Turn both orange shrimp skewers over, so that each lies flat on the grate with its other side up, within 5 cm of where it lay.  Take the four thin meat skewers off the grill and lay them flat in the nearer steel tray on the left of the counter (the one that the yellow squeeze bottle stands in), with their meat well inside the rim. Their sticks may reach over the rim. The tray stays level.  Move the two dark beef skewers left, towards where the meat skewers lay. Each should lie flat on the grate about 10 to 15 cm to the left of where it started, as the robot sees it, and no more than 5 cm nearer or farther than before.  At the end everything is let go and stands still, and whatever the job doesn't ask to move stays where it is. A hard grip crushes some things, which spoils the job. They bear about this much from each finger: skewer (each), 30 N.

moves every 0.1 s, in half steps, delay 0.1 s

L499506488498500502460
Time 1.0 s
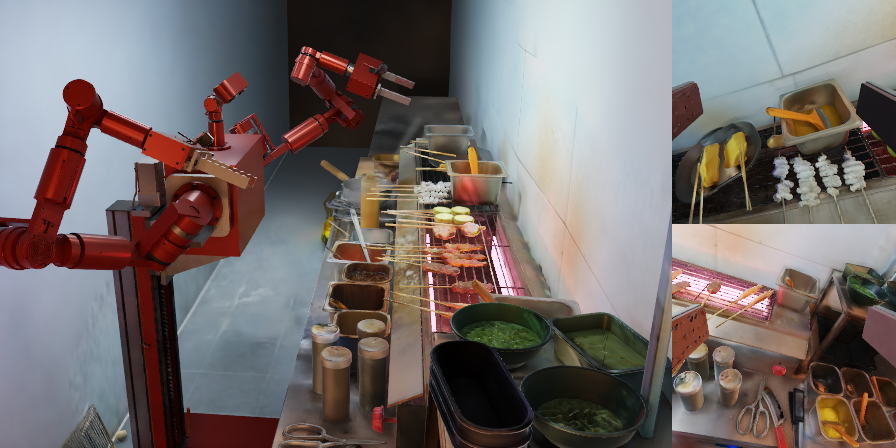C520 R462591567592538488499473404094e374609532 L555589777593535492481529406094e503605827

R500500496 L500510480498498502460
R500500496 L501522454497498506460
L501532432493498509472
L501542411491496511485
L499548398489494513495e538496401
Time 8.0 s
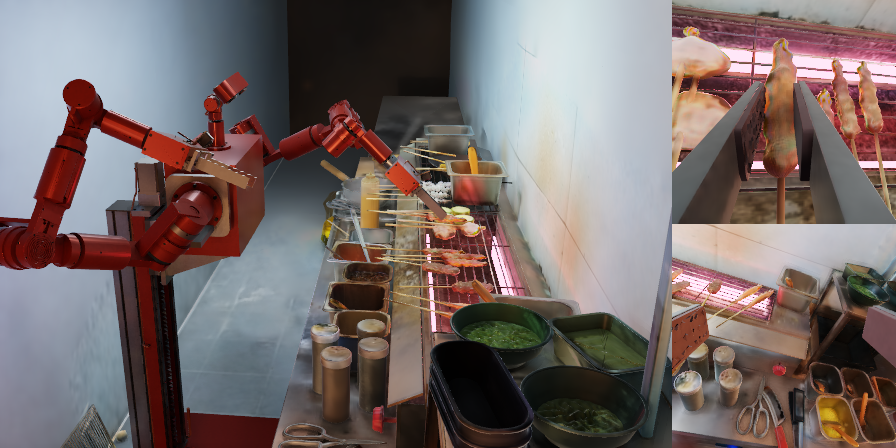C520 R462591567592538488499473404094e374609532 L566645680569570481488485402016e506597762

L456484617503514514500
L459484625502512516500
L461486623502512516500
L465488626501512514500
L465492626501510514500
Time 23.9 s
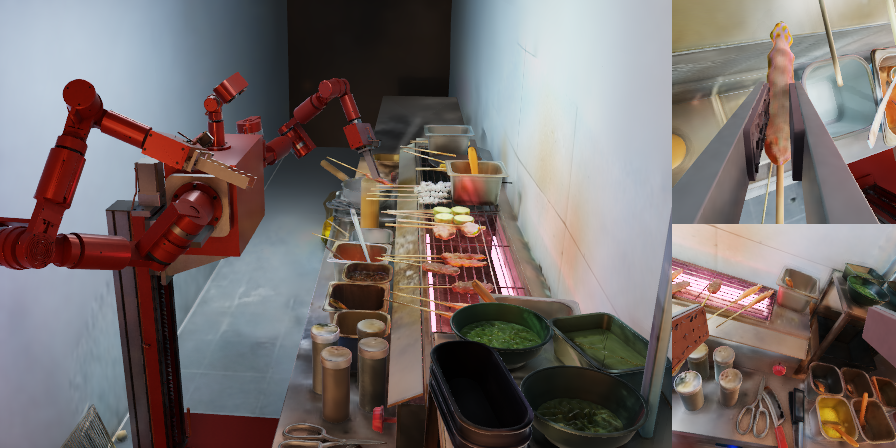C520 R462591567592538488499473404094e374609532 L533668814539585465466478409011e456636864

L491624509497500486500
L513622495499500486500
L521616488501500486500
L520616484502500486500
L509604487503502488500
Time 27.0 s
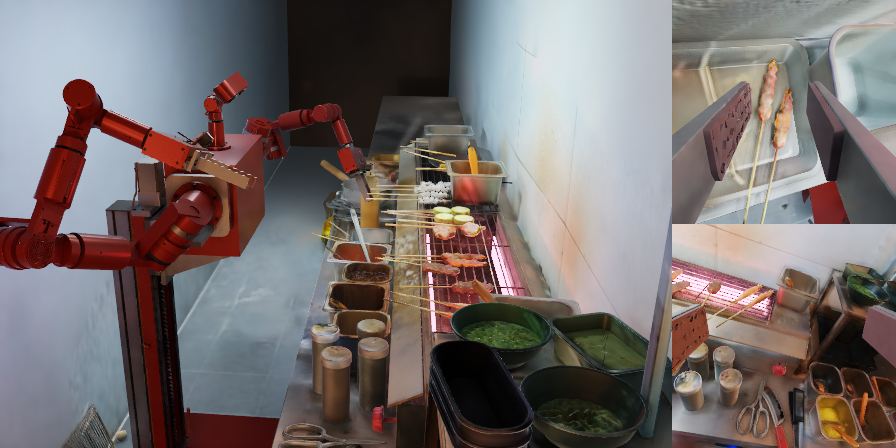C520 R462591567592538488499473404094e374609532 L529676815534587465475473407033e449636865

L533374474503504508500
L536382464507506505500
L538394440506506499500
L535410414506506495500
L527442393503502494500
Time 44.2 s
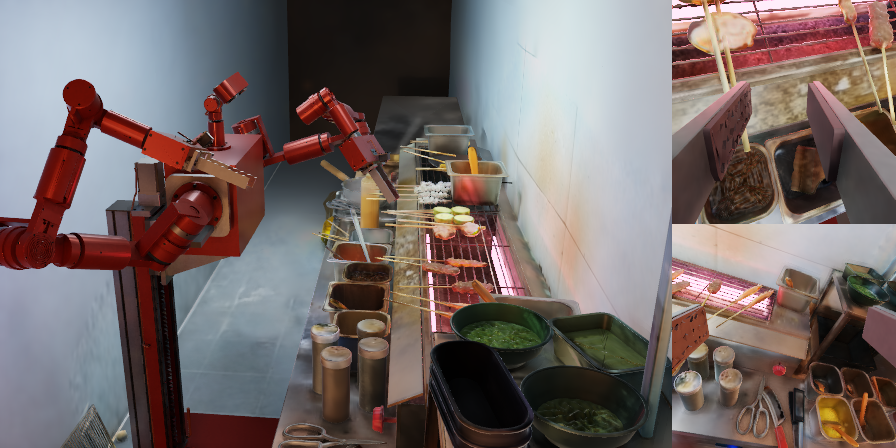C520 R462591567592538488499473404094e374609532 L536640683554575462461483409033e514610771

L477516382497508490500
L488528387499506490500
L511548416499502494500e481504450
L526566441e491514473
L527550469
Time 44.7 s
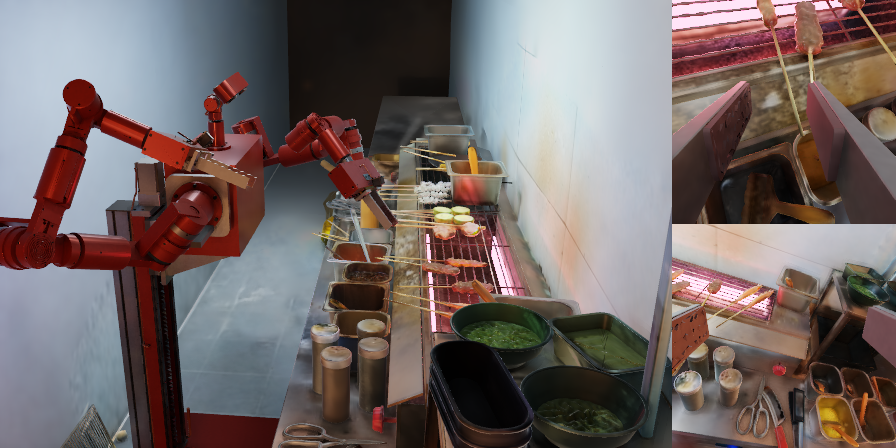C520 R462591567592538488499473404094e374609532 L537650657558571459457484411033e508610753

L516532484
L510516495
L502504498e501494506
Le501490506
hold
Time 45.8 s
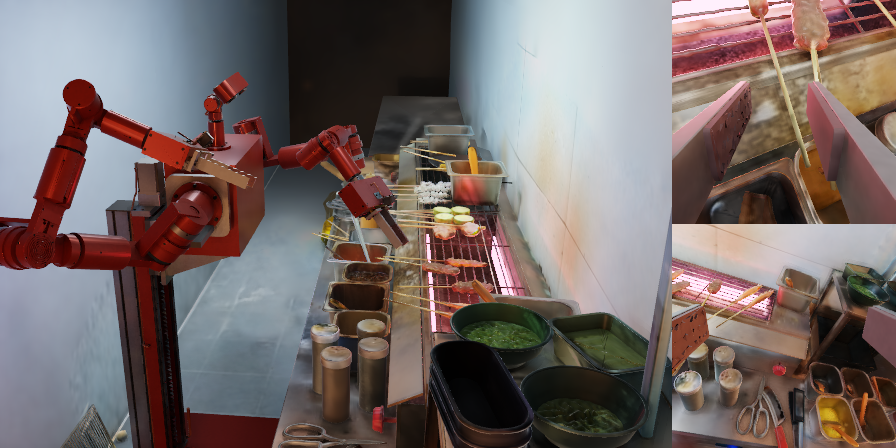C520 R462591567592538488499473404094e374609532 L542658653556570456452484414033e509614753

L526530495498502498500e505504508
L516518514e511496527
L514508539497498494500
L508502555495498490500
L507496550495498492500
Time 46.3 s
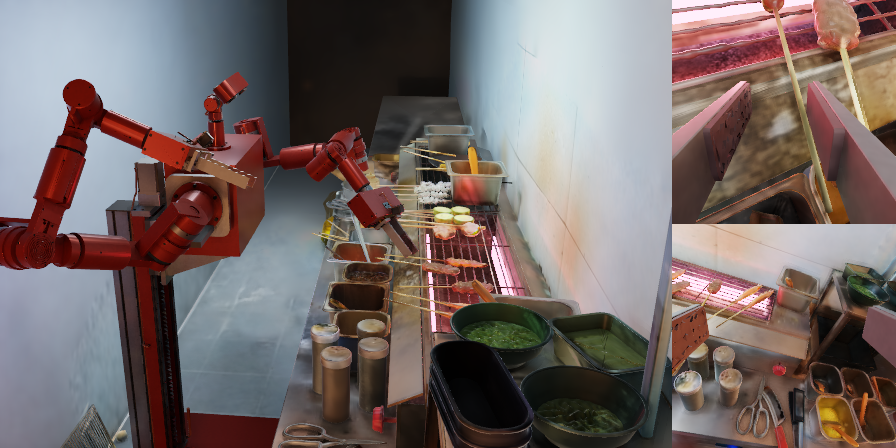C520 R462591567592538488499473404094e374609532 L547662658559566454451484414033e512617758

L508494537495498494500
L503476512
L501458490
L525466473
L551480464e487480473
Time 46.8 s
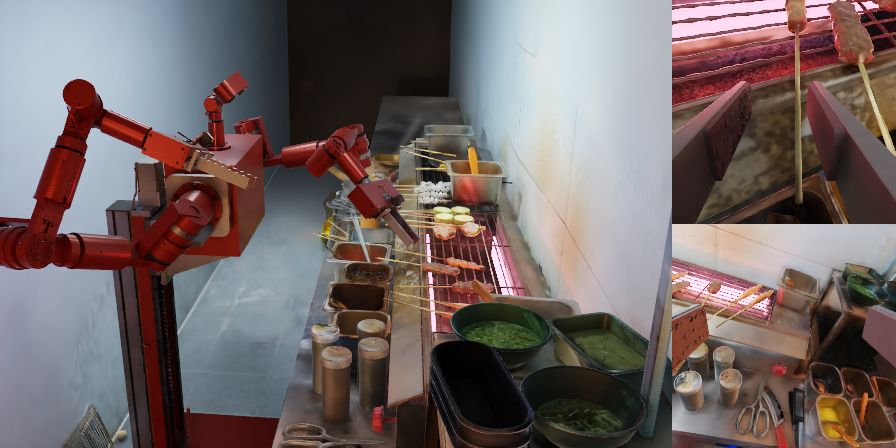C520 R462591567592538488499473404094e374609532 L550656660561563453451483414033e513615762

L558490462e486486467
L564492459
L545496469
L530498479
L515498490
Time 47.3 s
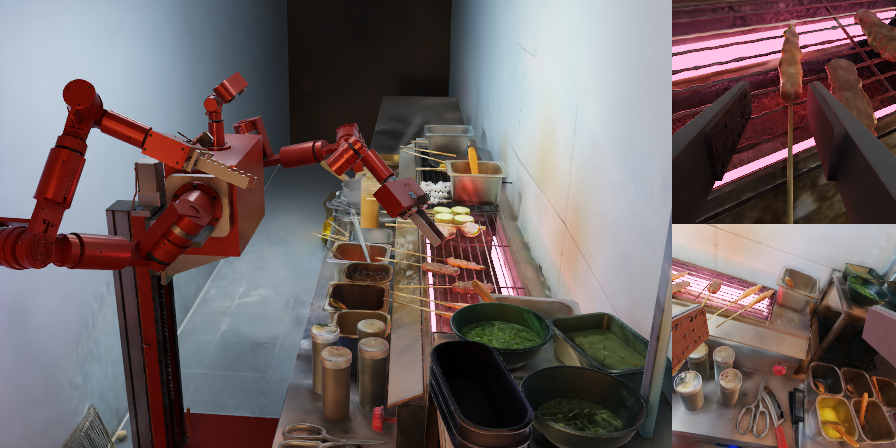C520 R462591567592538488499473404094e374609532 L564654652561564453452483414033e510614755

hold
hold
hold
L509510489
L518518480
L523528473500502500500
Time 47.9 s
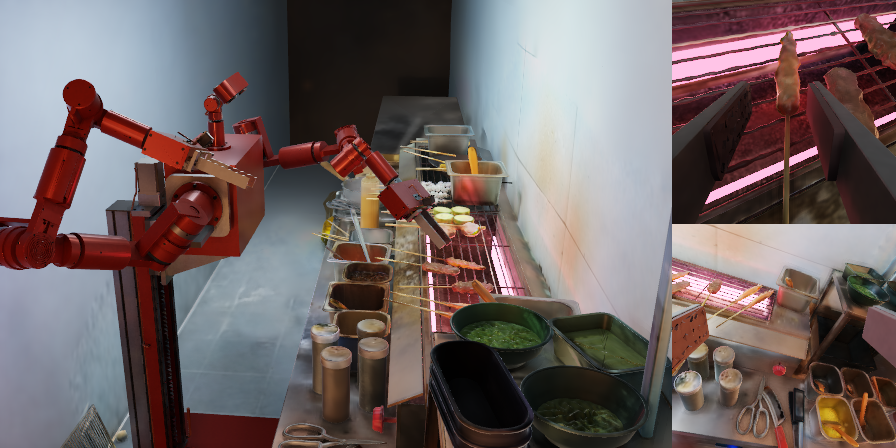C520 R462591567592538488499473404094e374609532 L567656649561564453452483414033e508615751

L531536467
L522528476
L511516487
L505508493e493480493
hold
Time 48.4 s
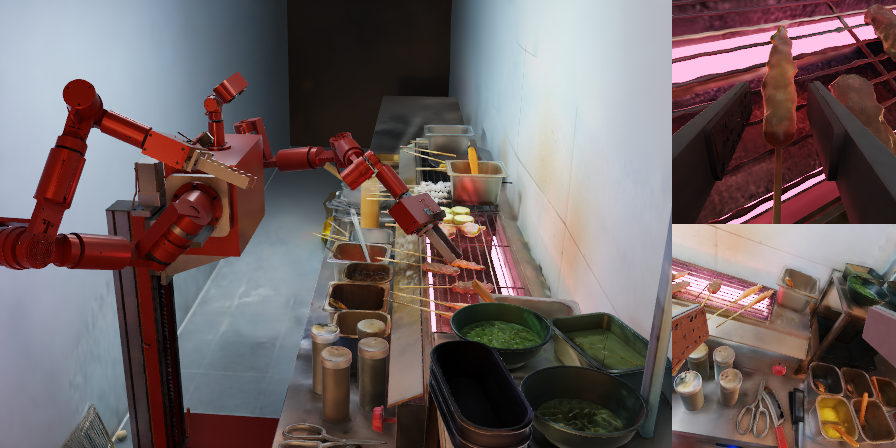C520 R462591567592538488499473404094e374609532 L572662644561564452451483415033e506618745

hold
hold
hold
L500502500500500500495
L500506500500500500495
hold
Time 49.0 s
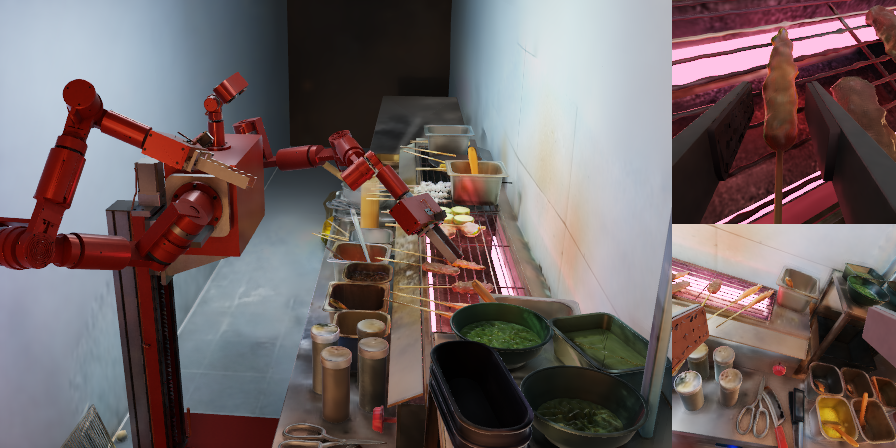C520 R462591567592538488499473404094e374609532 L572662644561563453451483414029e505617745

hold
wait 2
L500504500500500500495
L500506500500500500495
L498504500500500500490
L498502500500500502490
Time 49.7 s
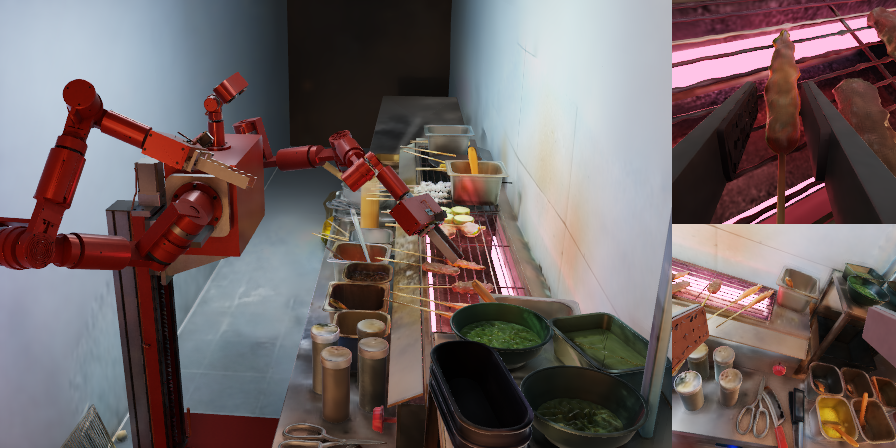C520 R462591567592538488499473404094e374609532 L573662644562563453451484414021e506617745

L498504500500500502490
L498504498500500500491
L498502498500500500493
L498502498500500502494
L498502498500500502495
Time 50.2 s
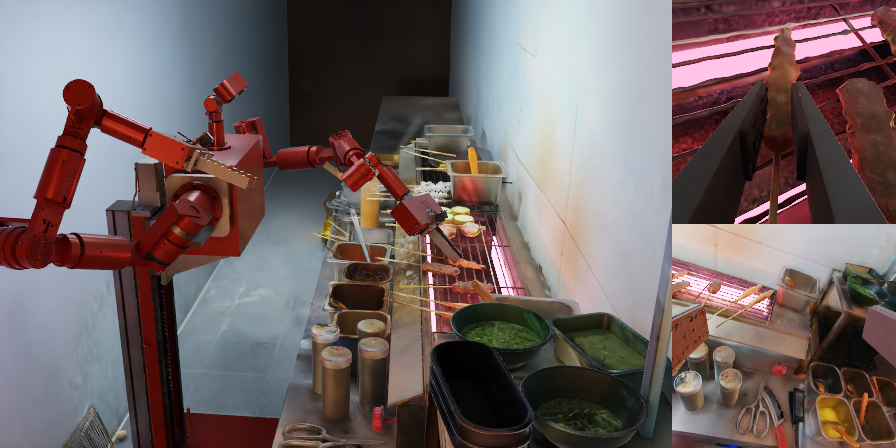C520 R462591567592538488499473404094e374609532 L573662645562563453451484414013e505617745

L498502498500500500495
L498502500500500500505
hold
hold
hold
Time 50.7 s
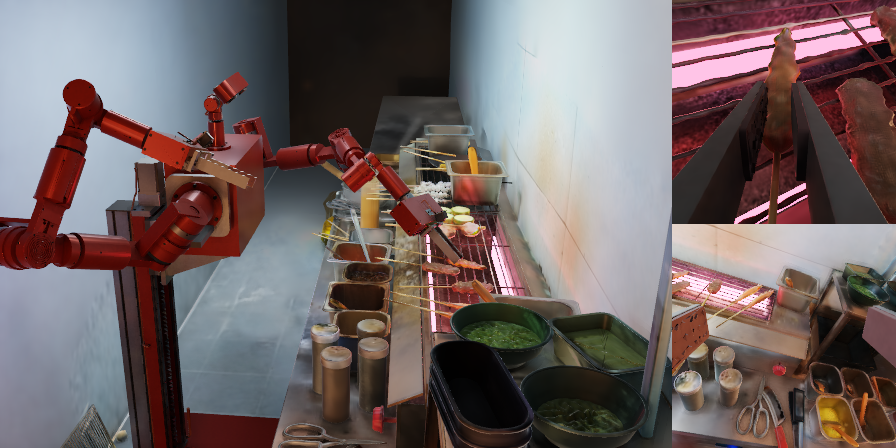C520 R462591567592538488499473404094e374609532 L573662644562563453451484414013e505615746

L496490502
L492476505
L492460521
L491448533500500502500
L493446543
L491448549502498502500
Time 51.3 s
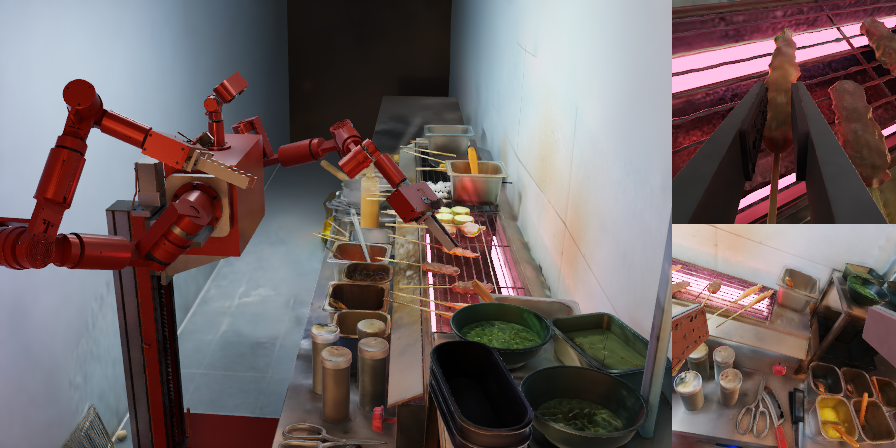C520 R462591567592538488499473404094e374609532 L569653650560565453451484414013e507608752

L487450566502496504500
L482454576503496506500
L478468599505492508500
L472482616505492512500
L469488620505492512500
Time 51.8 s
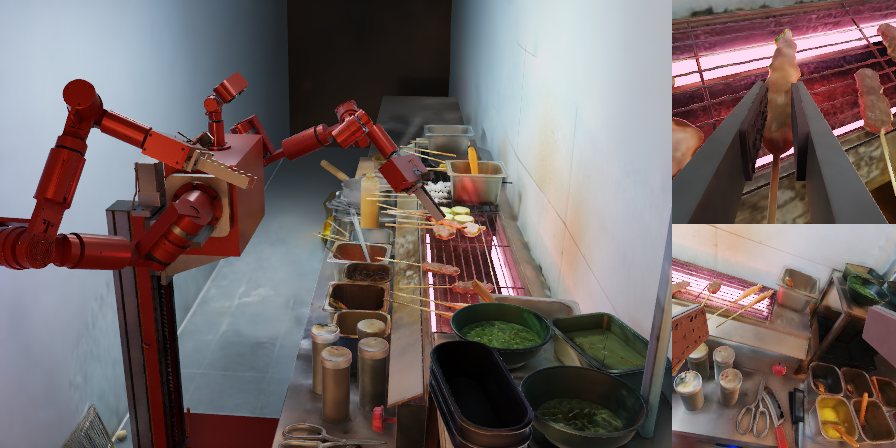C520 R462591567592538488499473404094e374609532 L563644674557571459457484411013e510599771

L469488622505492512500
L467488622505492512500
L467488624505492512500
L471490622505492512500
L471490620505492510500
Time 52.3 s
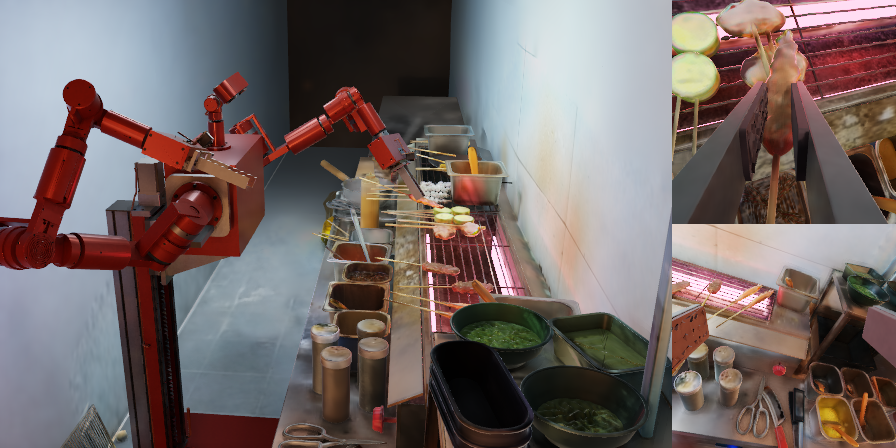C520 R462591567592538488499473404094e374609532 L554641707552579467466484407013e509596797

L471492622503494510500
L475494623503496512500
L477496625503496510500
L477498625501496510500e474538593
L481502627501498510500e469548590
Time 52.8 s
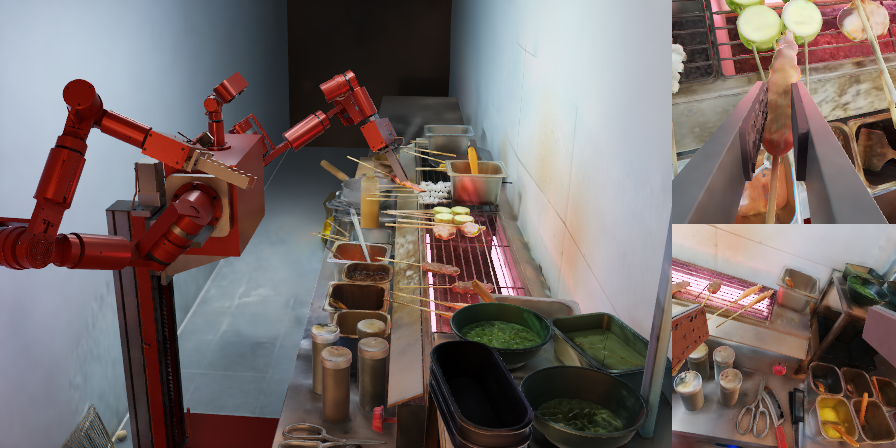C520 R462591567592538488499473404094e374609532 L547640740545584471471483406013e503599822

L483506626501498510500
L485506624499498510500
L487506626499500508500
L487508626499500508500
L485508626499500510500
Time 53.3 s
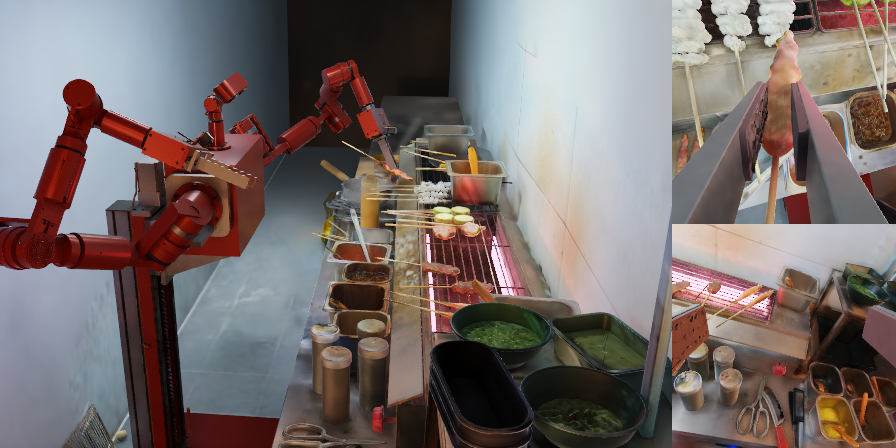C520 R462591567592538488499473404094e374609532 L543642774538588472472482406013e491611844

L485508624499500510500
L485510622499500508500e454542543
L483526621498496504500e445554546
L480544613498492500500
L474568599495488494500
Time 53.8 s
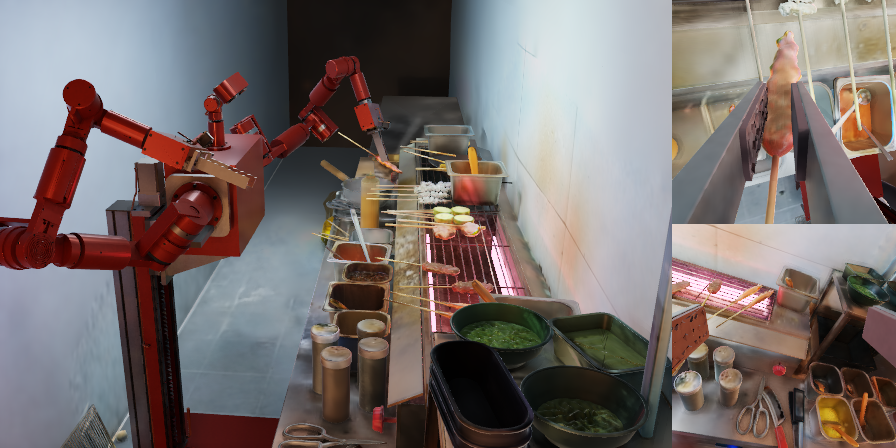C520 R462591567592538488499473404094e374609532 L538647806533590471475479405013e472624858

L472586581495484490500
L469604568495482487500
L468612556494480483500
L471616545494480483500
L472618541496484482500
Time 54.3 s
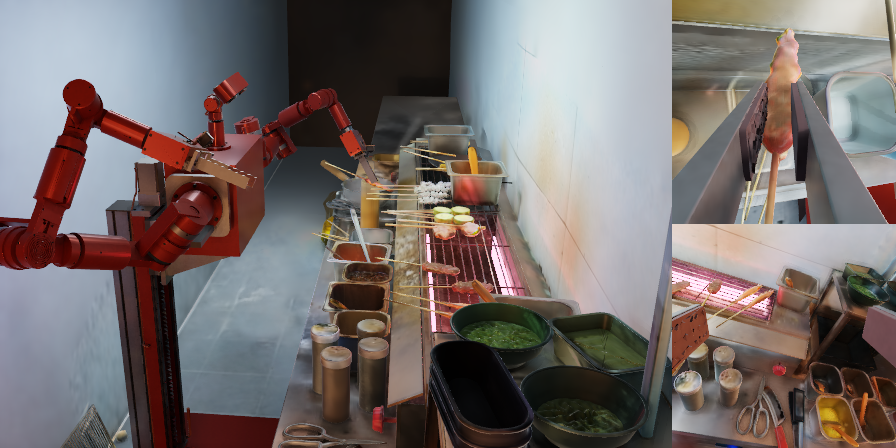C520 R462591567592538488499473404094e374609532 L531674822551582473487476404013e441633866

L481620528498492484500
L482644520502496486500e463282478
L488652515506500483500e528316481
L487664505506506481500e538426496
L471646477503514488500e527514505
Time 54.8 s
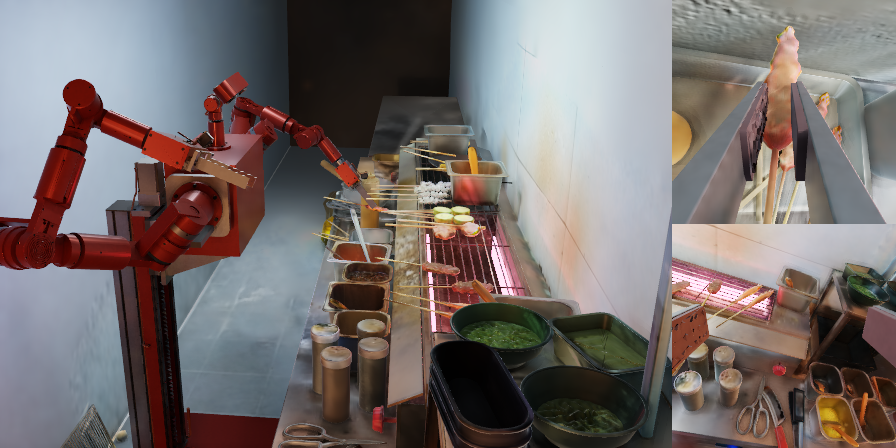C520 R462591567592538488499473404094e374609532 L533700831564575480495479402013e424617865

L474616465499516492500e509562509
L480584466500514496500e503562508
L496544484502506498500
L502516498
hold
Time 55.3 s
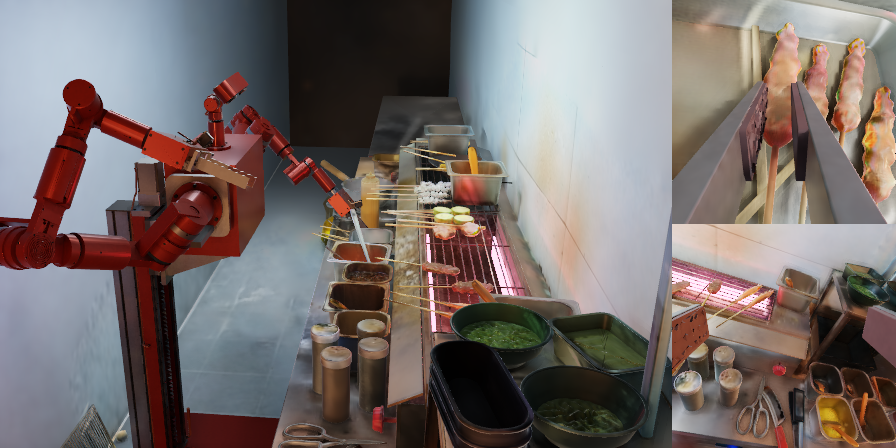C520 R462591567592538488499473404094e374609532 L529717827564573476488479403013e426624866

hold
hold
L500500502500500500520
L500500502500500500520
L500500500500500500508
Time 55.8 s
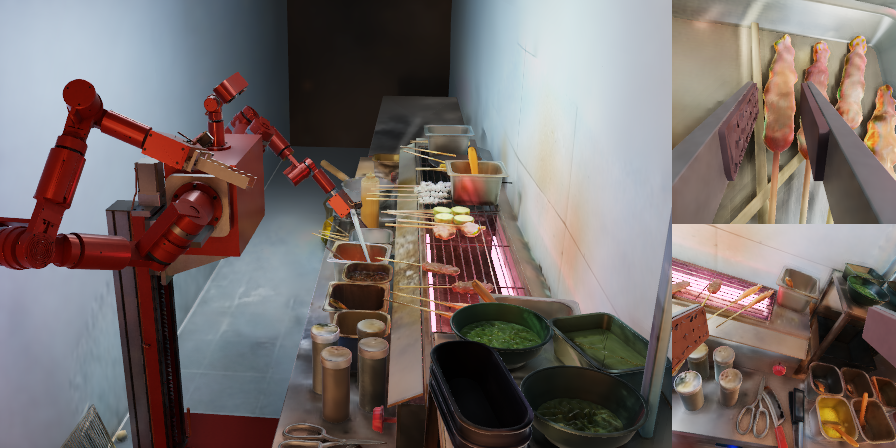C520 R462591567592538488499473404094e374609532 L530717826565572476488479403033e426624866

hold
hold
hold
R509506507502502502462 L494486503
R518512516502502502462 L487472505
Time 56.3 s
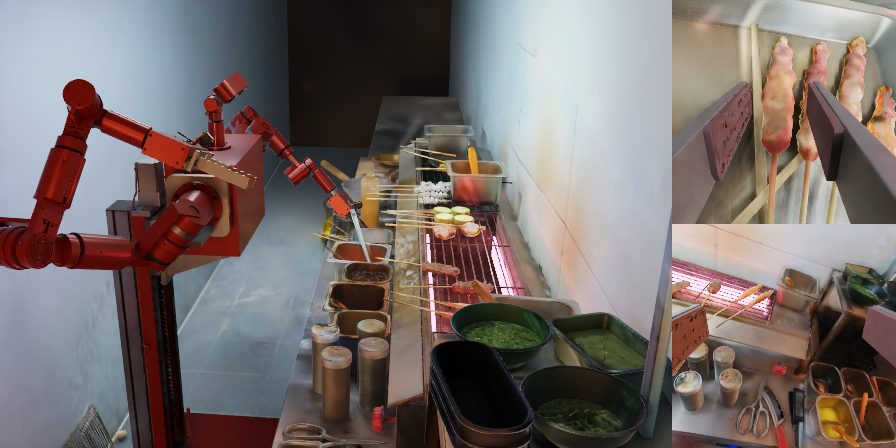C520 R463591567592538487498473404078e374606534 L530715827565572476487479403033e427619865

R540524538505506506477 L474446505500502504500
R558534554507510509495 L470422503501504506500
R571544567507512511500 L484406484498512520500
R583550578509512513500 L500392462498520534500
R587554579509512513500 L510390443496526541500e674270337
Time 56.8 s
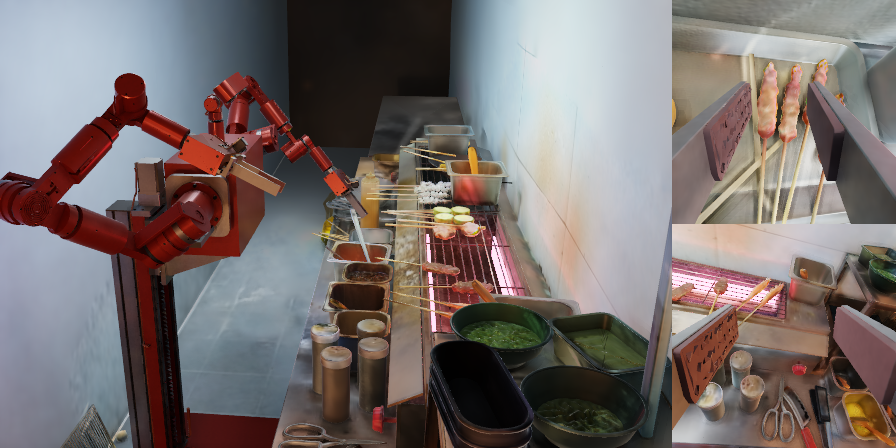C520 R479601582587546483491481402057e375587547 L526694826556577471485476404033e434591854

R585552577509514513500 L514400438498526538500e656336322
R585554579507514513500 L506440461501518526500
R587554579507512513500 L504464481499508514500
R587554579508512515500 L501484494501504506500
R585554579508512515500e610434627
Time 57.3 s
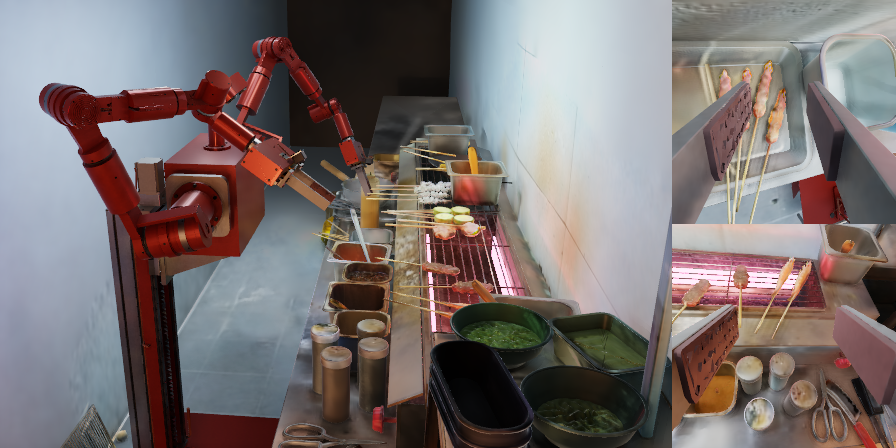C520 R503614604578558477480489403057e394557576 L529677816535586463477470407033e457562828

R585554579509512513500e613456619
R585554579509514511500
R585554581509514513500
R585554581509512513500
R583556580509512513500 Le493504509
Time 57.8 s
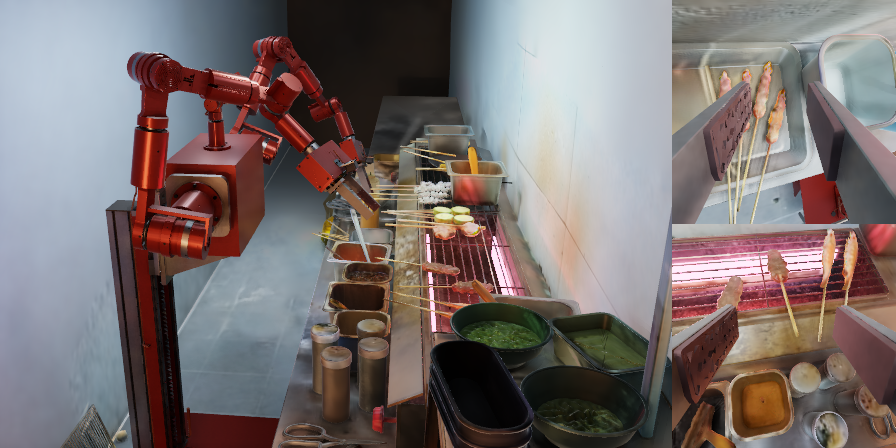C520 R526627627569568475469496405057e426550603 L529677816535586463477470407033e458562827

R583556578509512513500e636538554 Le491504509
R581564566509512511500e635550540
R578574550507510511500
R563580523505506508500
R552580500
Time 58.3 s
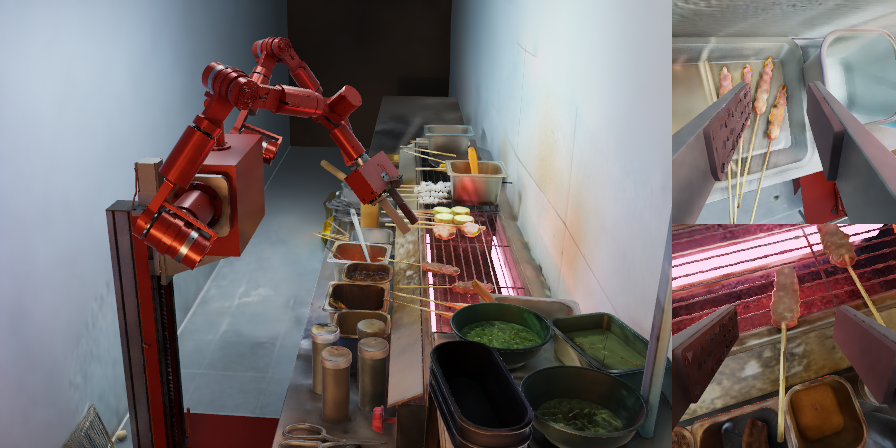C520 R547645642559577475460500408057e456560615 L528678817534587464477470407033e457562828

R536558494e559536486
R519538494e546528477
R510516495
R502504500
hold
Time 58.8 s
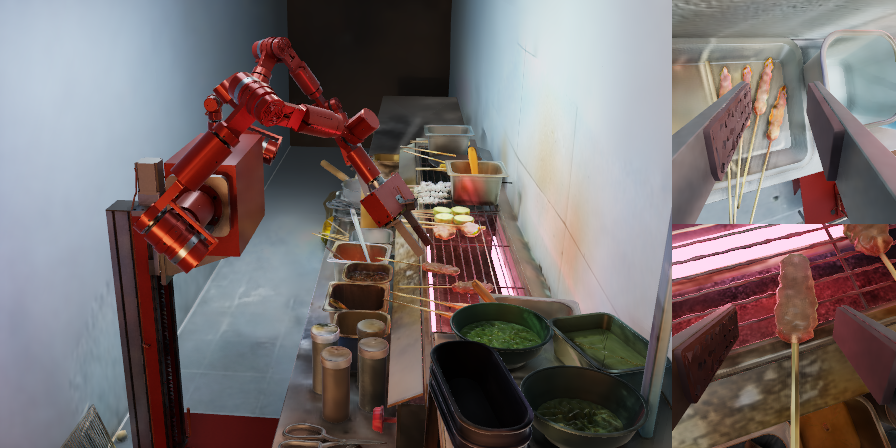C520 R553653640559577474460500408057e467567614 L528678817534587464478470407033e457562828

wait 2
R507512491
R516524484500502502500
R526534479500504502500
R529542475500504500500e544536479
R522534482e540532476
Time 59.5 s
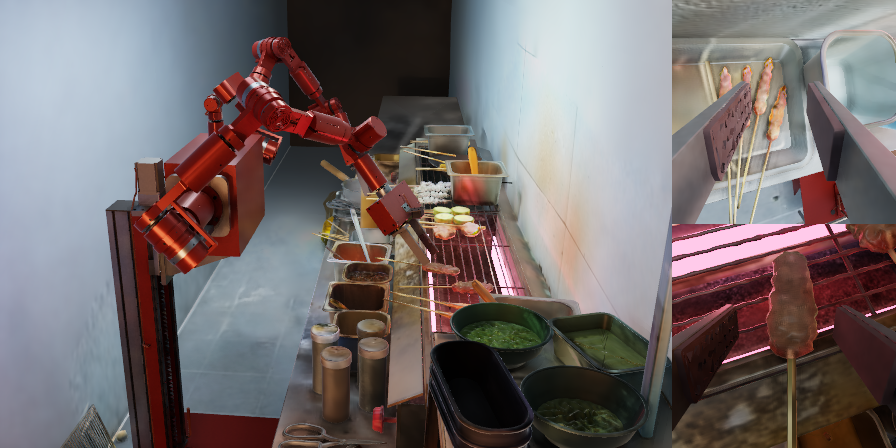C520 R558660636558577473458500409057e471570613 L528678817534587464478470407033e457562828

R515522490
R506510497
hold
hold
hold
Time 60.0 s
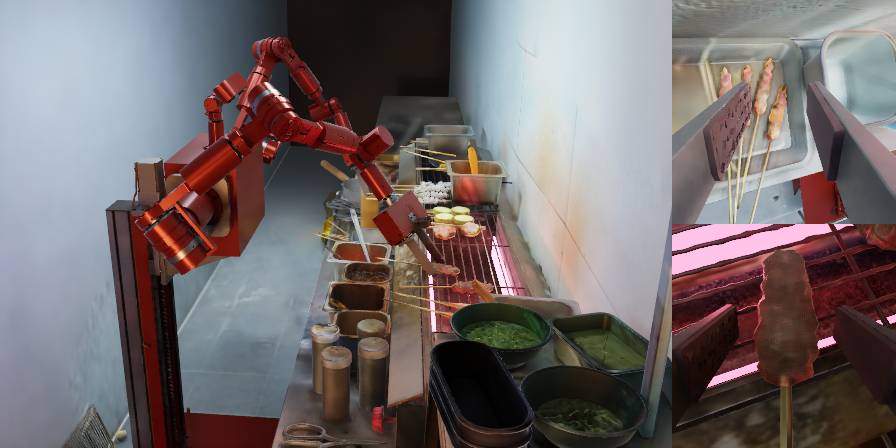C520 R559663634558577473457500410057e475573610 L528678817534587464478470407033e457562828

R502502500500500500492
R500506500500500500492
R500504500
Re507506493
Re507506493
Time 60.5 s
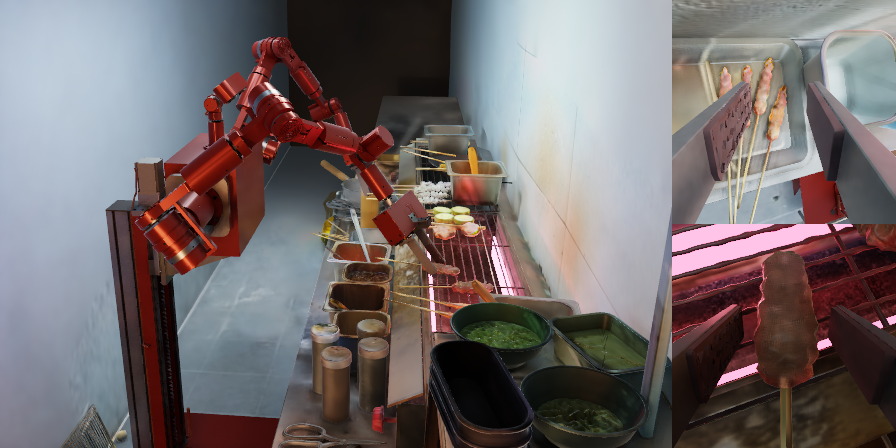C520 R560663635558577473457500410050e475573610 L528678817534587464478470407033e457562828

hold
hold
hold
R500502502500500500495
R500504502500500500495
R500504500500500500490
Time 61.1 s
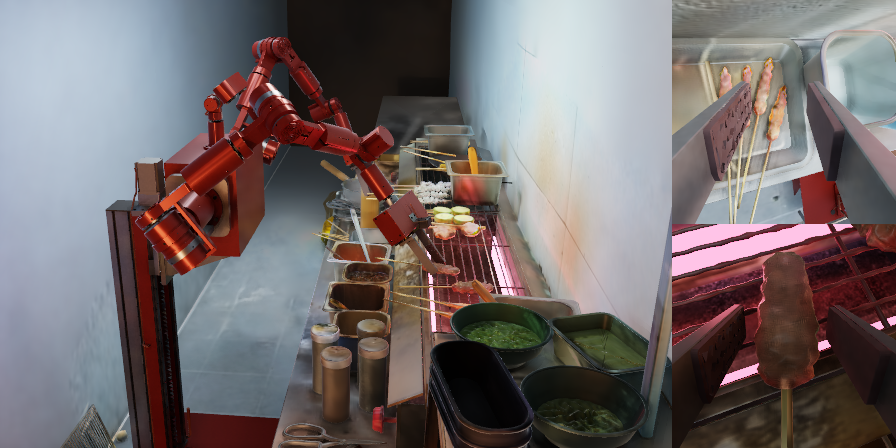C520 R560663634558577473457500410047e476574609 L528678817534587464478470407033e457562828

R498502500502502500490e505504491
R498500500502502500490e505504491
R500502500500500500490
R500502500500500500490
R498500502500500500490
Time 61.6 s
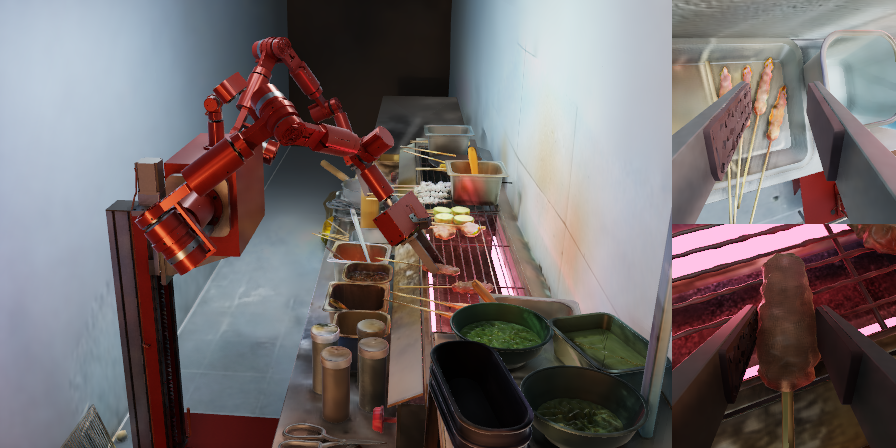C520 R560663634558577472457500410030e476574608 L528678817534587464478470407033e457562828

R498500500500500500490
R498500500500500500495
R500500500500500500495
R500502500500500500495
R500488502500500500505
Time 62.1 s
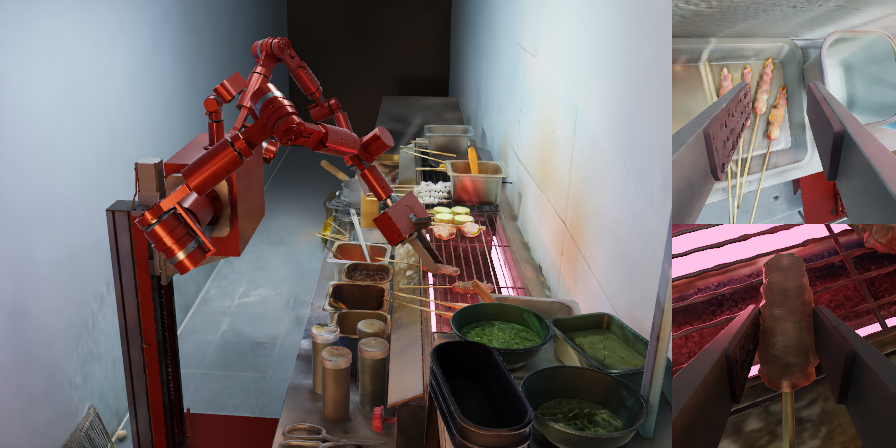C520 R560663634558576472457500410030e476574608 L528678817534587464478470407033e457562828

R501474506
R502456520
R505442532500496500500e498500500
R511460561500490500500e510516517
R515482585500488500500
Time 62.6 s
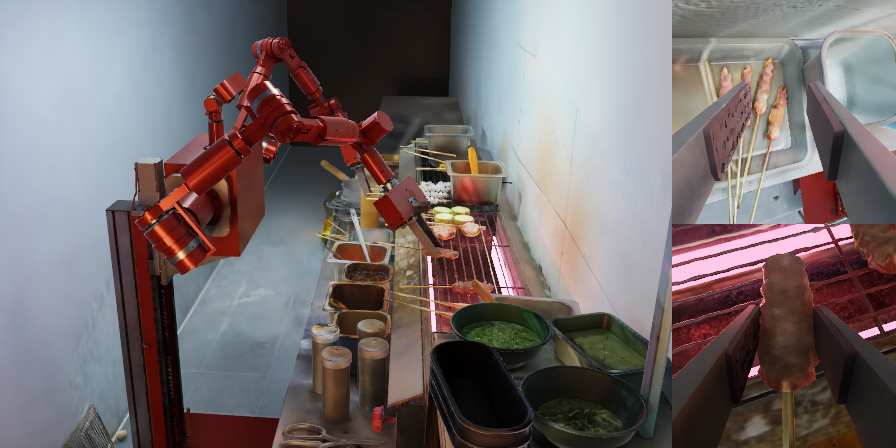C520 R561652641559576474460500409030e476576611 L528678817534587464478470407033e457562828

R514496597500484500500
R515500605500484500500
R513516583500488500500
R509530561500490500500
R506542536
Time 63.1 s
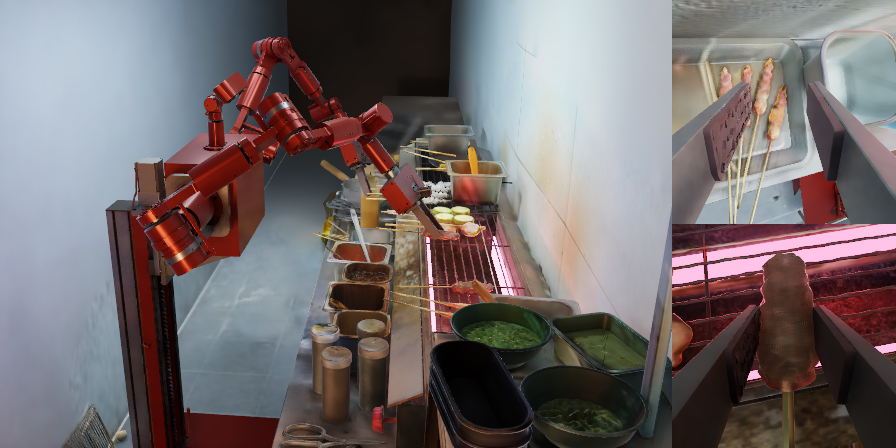C520 R565654665562576482472500404030e481585622 L528678817534587464478470407033e457562828

R502552518
R501538506
R498522502
R500508500
Re508512497
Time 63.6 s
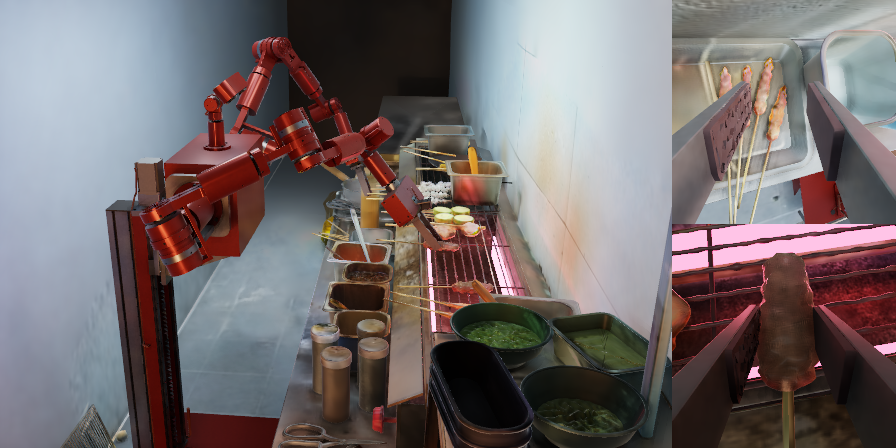C520 R565662668562577483473500404030e486594622 L528678817534587464478470407033e457562828

Re508512497
hold
hold
hold
R500500500500500500526
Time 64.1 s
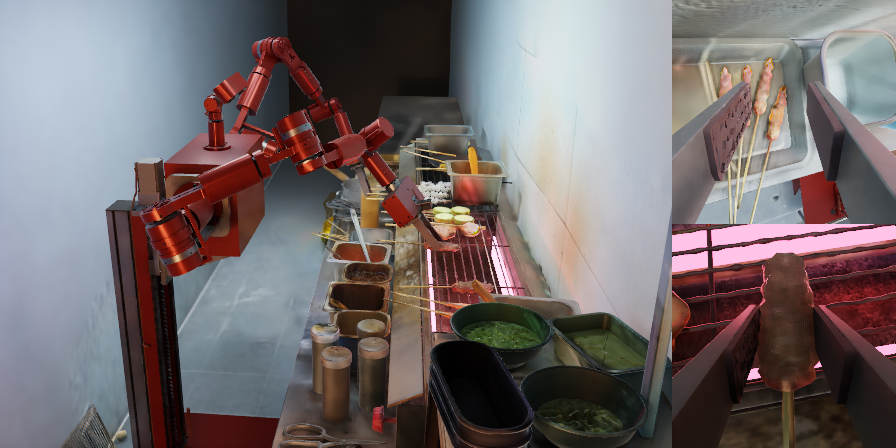C520 R565662668562577483472501404030e486595621 L528678817534587464478470407033e457562828

R500500500500500500526
R500500500500500500513
hold
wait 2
R494490503
R488478505
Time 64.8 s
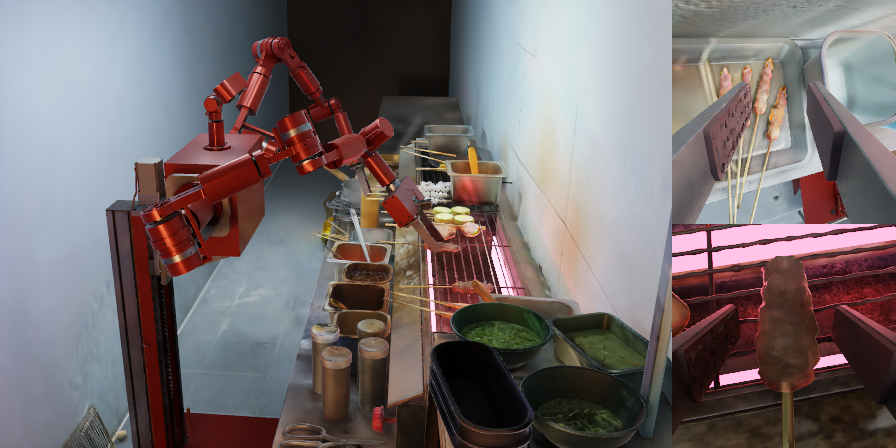C520 R564662668562577482472500404055e486593621 L528678817534587464478470407033e457562828

R478458504
R468442503
R480454478500496500500
R491470453500494500500e509482433
R504488425500492500500e514490408
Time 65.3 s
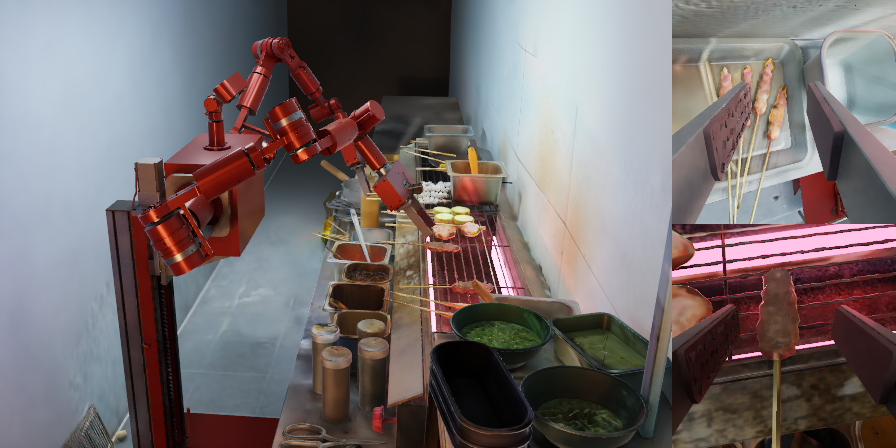C520 R559651664562577484475500403055e484587613 L528678817534587464478470407033e457562828

R513502412500490500500
R516504404500492500500
R516504404500490500500
R516506402500490500500
R514506404502490500500
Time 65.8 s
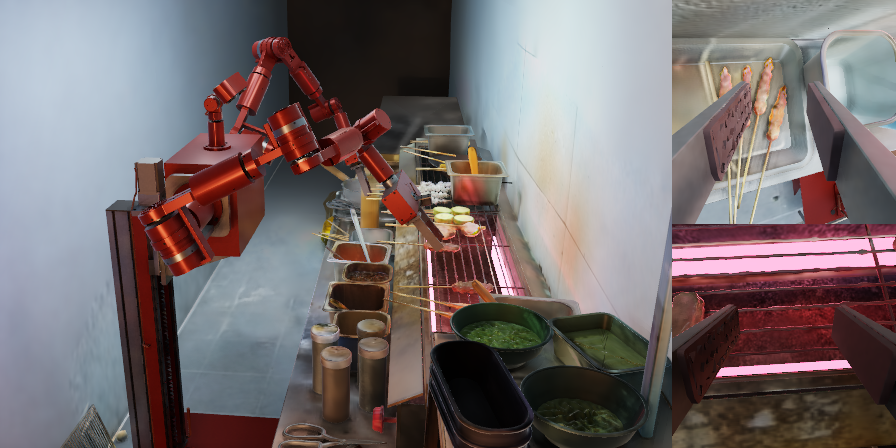C520 R562652639564577490485500401055e484586587 L528678817534587464478470407033e457562828

R516504404502490500500
R516504402500492500500
R512506408500492500500
R511506416502492500500
R510504441
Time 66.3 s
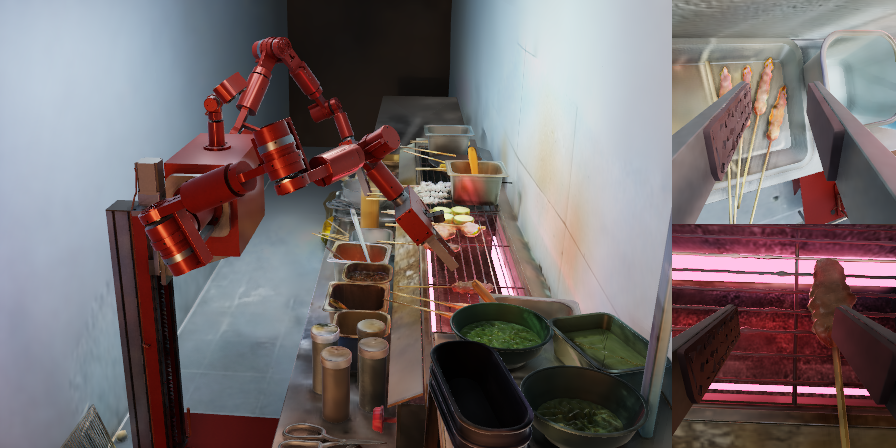C520 R566653615565576497495500400055e479589565 L528678817534587464478470407033e457562828

R506502463500498500500
R502502486
R499500494
hold
hold
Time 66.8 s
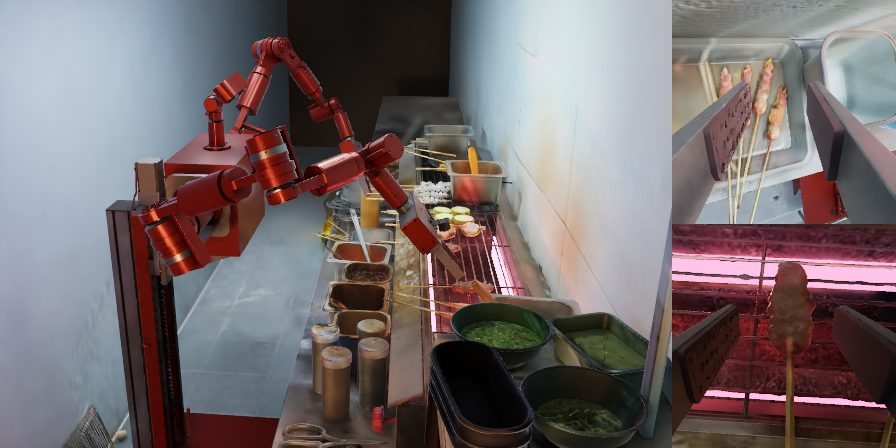C520 R567653610565576497496500400055e477591559 L528678817534587464478470407033e457562828

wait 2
R510512499
R520524496
R528534495
R534542494500502500500
R526532495
R514520499
